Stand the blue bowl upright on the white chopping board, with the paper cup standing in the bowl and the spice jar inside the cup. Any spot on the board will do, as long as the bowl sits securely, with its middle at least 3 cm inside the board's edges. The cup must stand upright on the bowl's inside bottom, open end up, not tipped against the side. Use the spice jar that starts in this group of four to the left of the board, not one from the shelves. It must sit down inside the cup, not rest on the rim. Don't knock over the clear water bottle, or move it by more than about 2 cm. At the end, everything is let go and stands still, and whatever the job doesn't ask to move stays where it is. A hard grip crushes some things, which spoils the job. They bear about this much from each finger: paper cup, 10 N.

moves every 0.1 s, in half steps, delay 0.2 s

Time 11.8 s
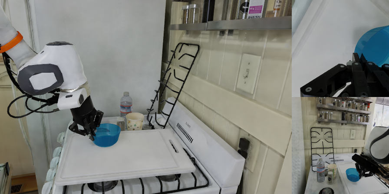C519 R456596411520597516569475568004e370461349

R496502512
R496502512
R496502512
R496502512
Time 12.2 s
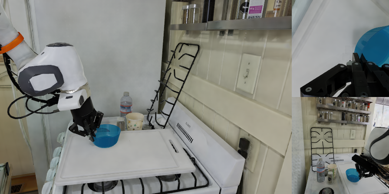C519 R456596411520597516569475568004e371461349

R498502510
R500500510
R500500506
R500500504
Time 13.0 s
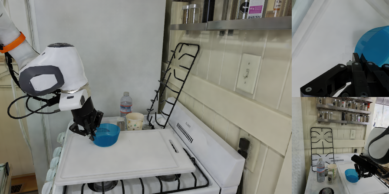C519 R455596412519597517567475570004e372461350

R500500498500502500526
R500500498500502500526
R500500498500502500524
R500500498500502500514
R500500498500502500505
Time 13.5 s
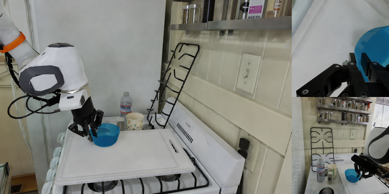C519 R455596413519597517567475570025e372461350

hold
hold
hold
hold
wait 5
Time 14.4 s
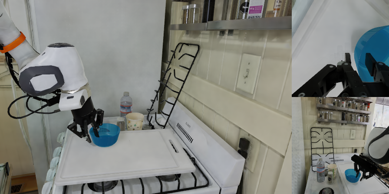C519 R455596412519597517568475569030e372461350

hold
hold
R500462498502500504540
R500424500506500508540
R521412517513500518540
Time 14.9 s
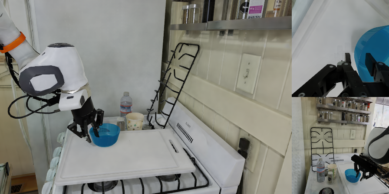C519 R455596412518597517568475569033e371461349

R541412537519498523540
R548430548521496525534
R556456558521496529524
R564478566521496531514
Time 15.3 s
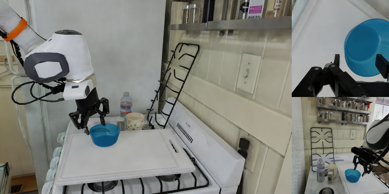C519 R460584415511597523573476565072e369461347

R564492568521496531505
R573500574521494531500
R577504575523494533500
R576506571521494531500
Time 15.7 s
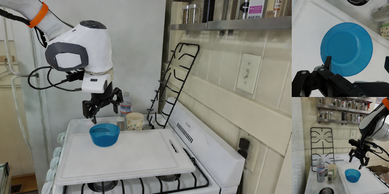C519 R468580422499594533576480561086e379461349

R580508571521496531500
R584512569523496531500
R582514565521496529500
R584522563523496529500
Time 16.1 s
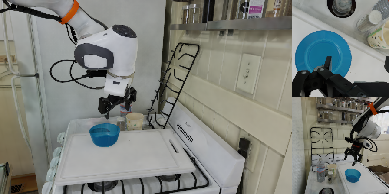C519 R477579433485589543580485559086e395463355

R586530561523498529500
R582534557523498527500
R578550553523498527500
R570560546521496527500
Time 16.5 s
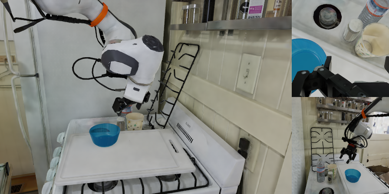C519 R487581441474581552582490556086e411469360

R561562540519496525500
R549554530517496519500
R537550521515496516500
R526544513512496514500
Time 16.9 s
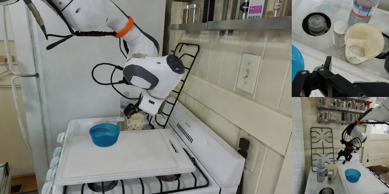C519 R495588447465572559583496555086e425477363

R518538509512498512500
R514534506510498510500
R510532504510498508500
R508528502508496508500
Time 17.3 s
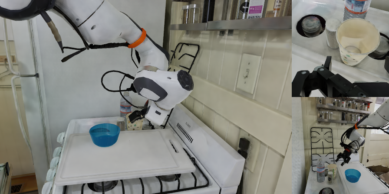C519 R498594450461567563584499554086e432483365

R508528500508496508500
R508528500508496506500
R508526498508498506500
R506522498506498504500
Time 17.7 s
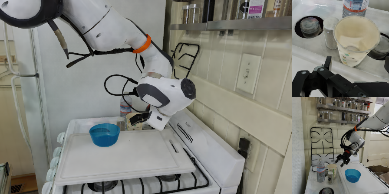C519 R498596450458564565584500554086e435486365

R506516496
R504512496
R502508496
R502508496
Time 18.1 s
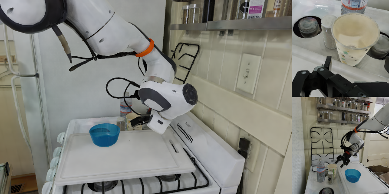C519 R499598451458563566584500554086e437488365

R502510494
R502510494
R504510494
R502506496
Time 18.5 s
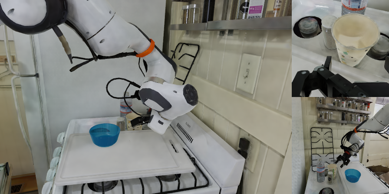C519 R499598450457562566584500555086e437488365

hold
hold
hold
hold
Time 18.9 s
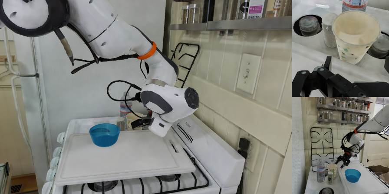C519 R499599450457561566584500555086e438489365

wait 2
R489508516
R477516531
R469522543
R468528545
R475530539
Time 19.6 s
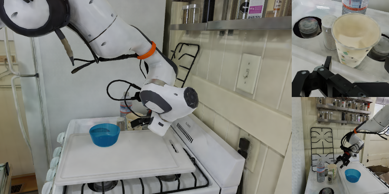C519 R497599453455560566583500556086e438490366

R485524523
R494516510
R500510502
R502508500
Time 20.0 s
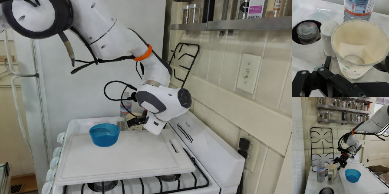C519 R493602458455560565582500557086e438490369

R502508500
R500506500
hold
hold
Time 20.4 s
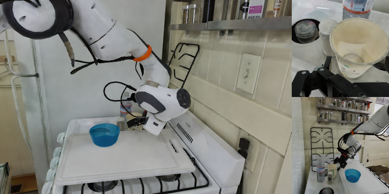C519 R494603458456561566583500555086e438491369

R494500504
R490502510
R486504514
R487506516
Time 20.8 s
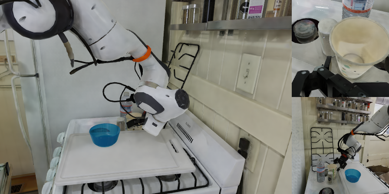C519 R494604459457561566584500555086e438491369

R489506516
R491506516
R491508516
R491510516
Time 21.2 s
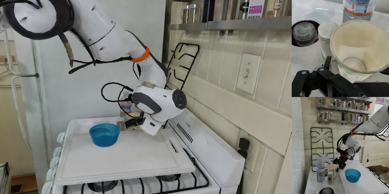C519 R492604461457561566584500555086e438490369

R492508514
R496508510
R500506508
R500506506
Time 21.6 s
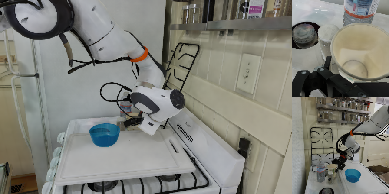C519 R490605462457561566584500555086e437490369

R502506506
R500506506
R502506504
R502504504
R504504502
R506502500
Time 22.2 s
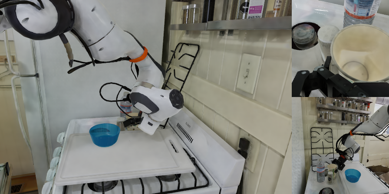C519 R490605463457561566584500555086e437491370

R506500500
R504498502
R502498502
hold
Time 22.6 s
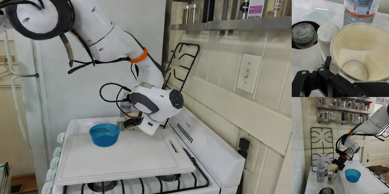C519 R490605463457562566584500555086e437491370

hold
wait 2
R500498500500498500494
R500498500500498500494
R498498500500498500495
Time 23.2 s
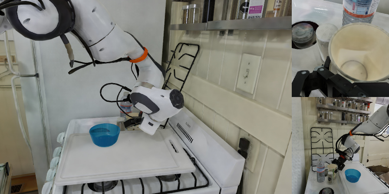C519 R491605463457562566584500555085e437491370

hold
hold
hold
hold
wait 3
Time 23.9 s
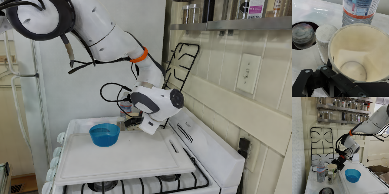C519 R491605463457562566583500555080e437491370

R500484498
R500468498
R508444500
R514424502
R518392499
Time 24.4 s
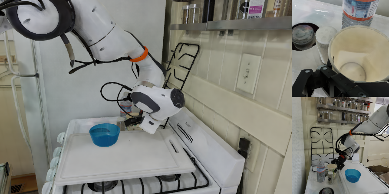C519 R491603464456561566583499556080e437490370

R520370495
R505358476
R489356458
R462374427
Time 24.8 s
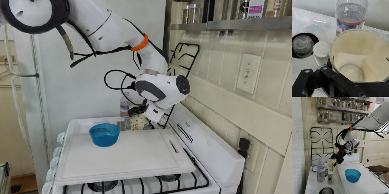C519 R495587465456560566583499556080e433486368

R439392404494502502500
R424424395494504502500
R416448395494504500500
R415466401494504500500
